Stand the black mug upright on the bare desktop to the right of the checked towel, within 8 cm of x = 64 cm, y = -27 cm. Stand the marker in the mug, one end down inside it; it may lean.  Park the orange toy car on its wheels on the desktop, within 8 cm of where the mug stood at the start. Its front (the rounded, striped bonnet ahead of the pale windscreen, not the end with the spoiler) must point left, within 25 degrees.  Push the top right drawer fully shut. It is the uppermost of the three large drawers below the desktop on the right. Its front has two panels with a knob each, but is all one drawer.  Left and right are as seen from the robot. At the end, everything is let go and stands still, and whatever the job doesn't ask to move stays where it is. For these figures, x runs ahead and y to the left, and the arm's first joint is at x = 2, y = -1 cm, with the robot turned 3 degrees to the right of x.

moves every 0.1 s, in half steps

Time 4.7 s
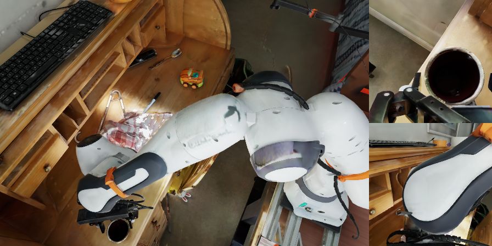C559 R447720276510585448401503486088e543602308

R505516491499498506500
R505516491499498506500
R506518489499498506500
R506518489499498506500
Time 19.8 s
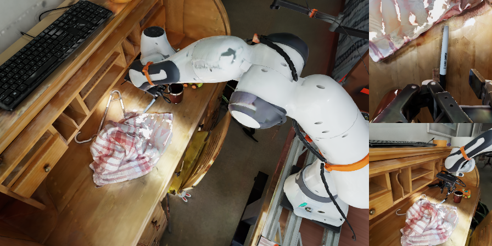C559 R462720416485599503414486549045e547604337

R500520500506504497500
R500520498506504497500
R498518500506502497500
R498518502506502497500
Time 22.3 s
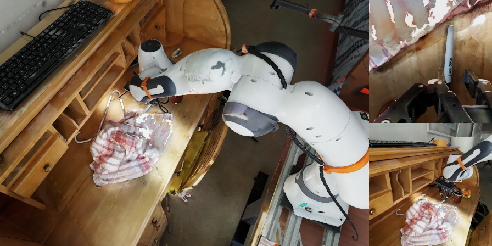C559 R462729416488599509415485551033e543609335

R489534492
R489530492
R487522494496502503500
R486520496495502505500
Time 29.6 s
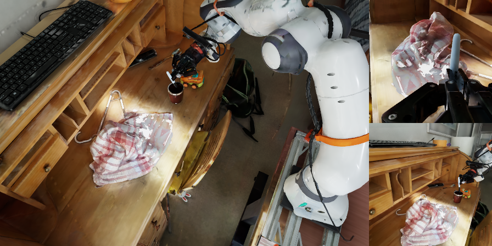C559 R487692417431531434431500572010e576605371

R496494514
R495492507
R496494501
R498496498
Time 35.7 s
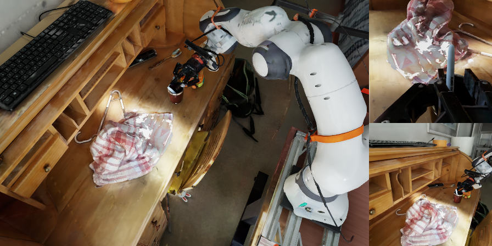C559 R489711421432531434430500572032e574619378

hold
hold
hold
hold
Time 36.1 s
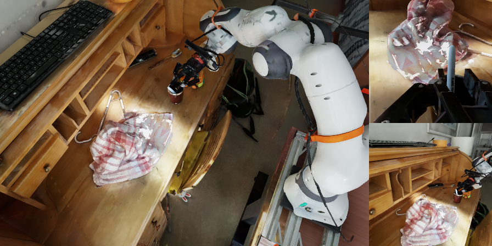C559 R489711421432531434430500572032e575618378

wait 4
R514494514
R531488528
R547478543504498501500
R558472548506494501500
R560464538516480500500
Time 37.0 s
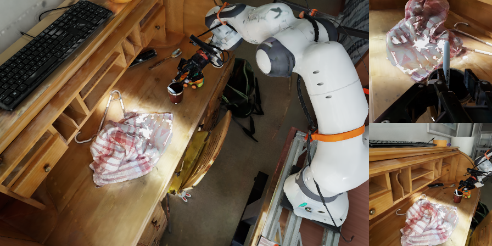C559 R495708427430531436432498573032e577618379

R555460525526466499500
R549466513536458499500
R544472504541454497500
R547486498543452496500
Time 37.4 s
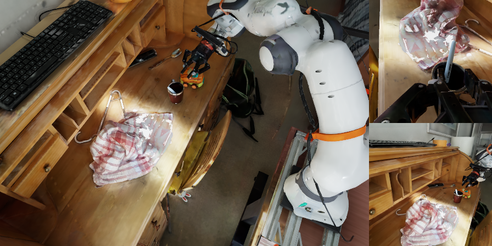C559 R502702430440542432422487561032e579615378

R551496497543452496500
R555506495543452494500
R559512498543454494500
R563518500543456492494
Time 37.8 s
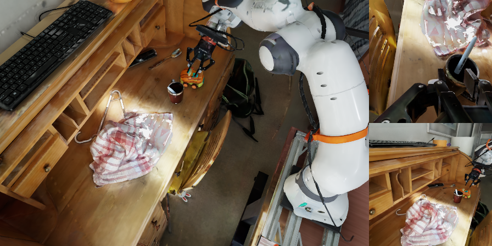C559 R509702430455557432411478541031e577611375

R562522502543458492494
R557524499539462493493
R549522496533468492500
R543520496529472494500
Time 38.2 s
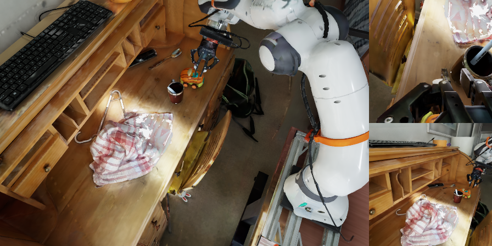C559 R515704431466569436406475524023e575607372

R543518496527474494500
R551520499533470494500
R559522500537464493500
R565522498541460491495
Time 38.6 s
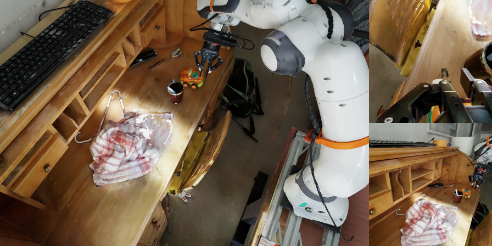C559 R522708432476580445403475506022e574601367

R567520497543458492495
R569518495545458492494
R570518493545458492500
R571516493543458492495
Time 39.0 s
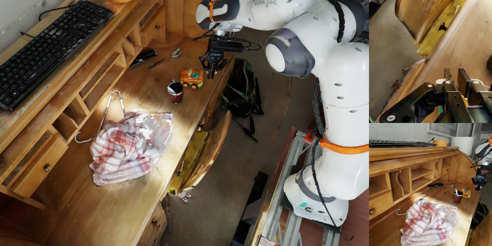C559 R531712433488591461403480484015e574593360

R571516493543456492500
R571514493543456492495
R571514495543456492500
R569512495543456492500
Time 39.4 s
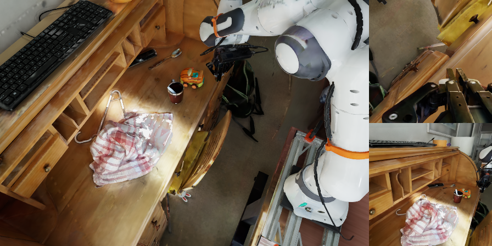C559 R540715434497598480407490464009e575586352

R567510497543456494500
R565510498543458494494
R565510498541458493494
R563516500541458493493
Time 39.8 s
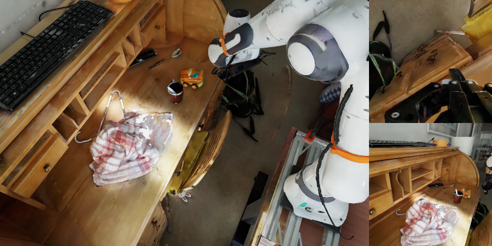C559 R549719434502600502415503447003e578581346

R560520502541456493500
R557534508541456495500
R555546509541456497500
R543562514534460501500
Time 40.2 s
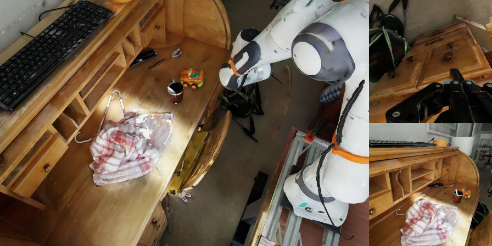C559 R558725434500597523426516434001e580580346

R534578519528464504500
R523592527521470509500
R517600537517476510500
R509606540511478511500
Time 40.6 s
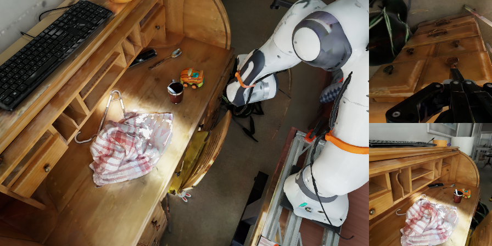C559 R562736434492594533434520428001e585586358

R501610540508478513500
R489614541504476517500
R482612544502476518500
R484590542500480514500
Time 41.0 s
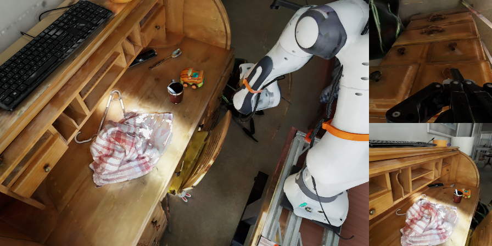C559 R563749436483593533440516422001e595596373

R482582542500482514500
R479572540500484512500
R475566537500484512500
R479558534501486510500
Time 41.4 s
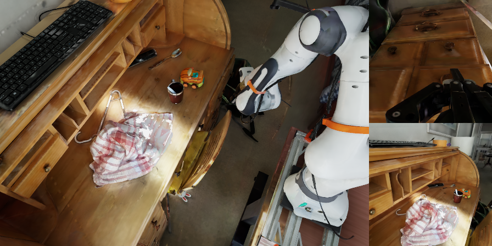C559 R561757438475592530443511419001e602605380

R481552534501488506500
R482546532501490504500
R480540530502492502500
R478538527502492502500
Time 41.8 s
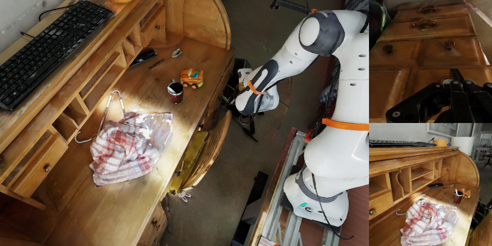C559 R559761440472592529444510418001e605610383

R482536526502492502500
R485538524502492502500
R487536524502492502500
R491532521502492500500
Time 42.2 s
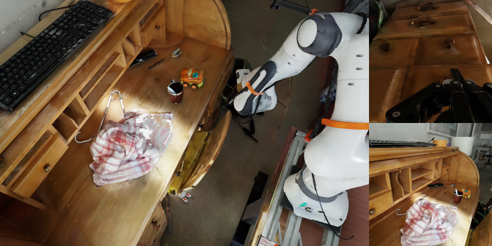C559 R557763441471591529445509417001e605612384

R493528519502492500500
R496524518500494500500
R498522518500494500500
R498520516500494500500
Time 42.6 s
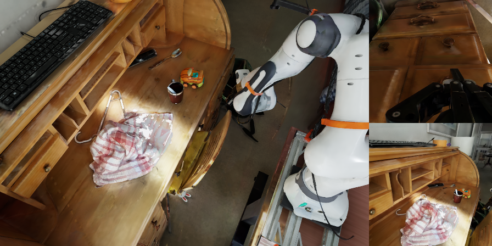C559 R557763441471591529445509417001e605614385

R498520516500494500500
R500520512
R501516508
R499510504
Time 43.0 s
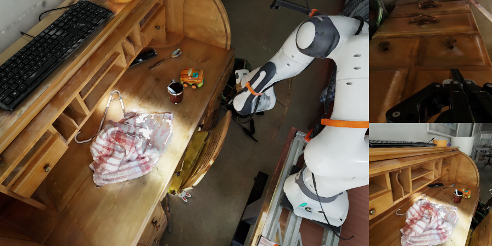C559 R557766443470591529447509416001e606616386

R498504502
hold
R498496498
R501496496
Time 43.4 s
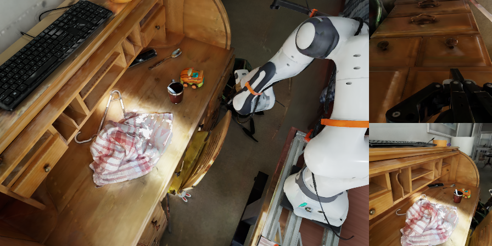C559 R556766443470591529447509416001e606617386

R503496496
R503496496
R503496496
R503496496
R503496496
R503496496
R487496504
R472496510
R470496512
R463496517
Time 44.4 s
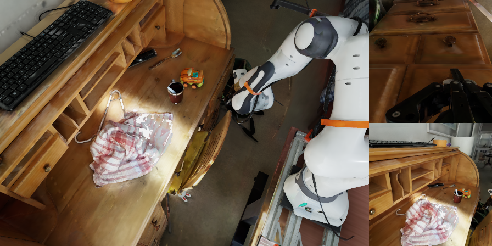C559 R555766444470591528448509415001e605617386

R465498520
R469500520
R469500520
R469500520
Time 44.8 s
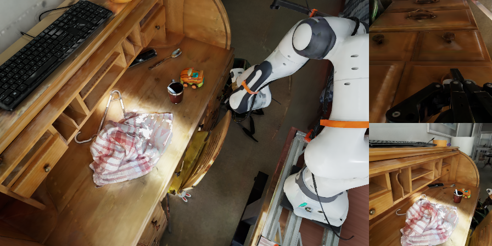C559 R552766444470591527449509414001e603617386

R467500522
R467500522
R465500524
R465502524
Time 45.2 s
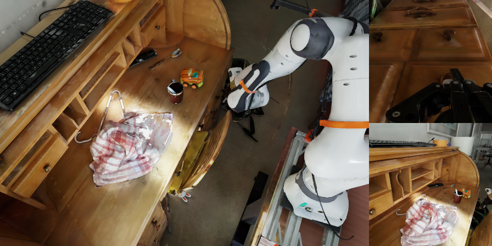C559 R550766445470591527449508414001e602617386

R469502522
R475502519
R480502517
R482504518
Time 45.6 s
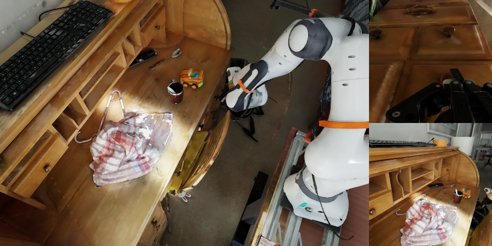C559 R548766446470591527449508415001e600617386

R484504516
R488504515
R492504513
R492502511
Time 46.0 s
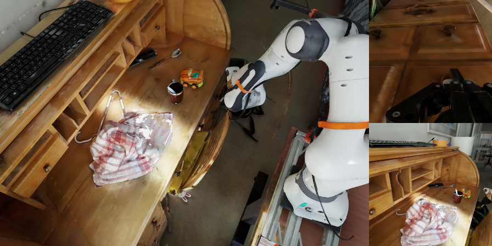C559 R547766446471592528447509415001e599617386

R492502511
R492502511
R493500509
R493500509
R491500509
R491500509
R491500509
R491500509
R491500509
R508492501
R525486493
R536470487502502500500
R549454480500504498500
R550430474497510494514
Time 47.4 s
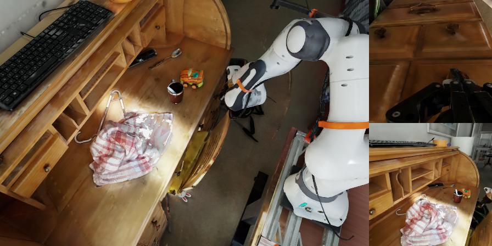C559 R548764449471591529446510417002e599615385

R551412464491514489508
R550380454486522482516
R545354447481526477507
R531338446479522475520
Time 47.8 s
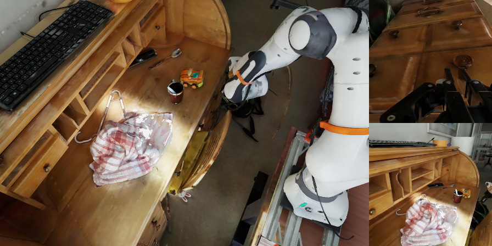C559 R550750450479593529438510422019e594603377

R529372445482514482517
R527376445482510482509
R521394450482496485515
R507398461482484485515
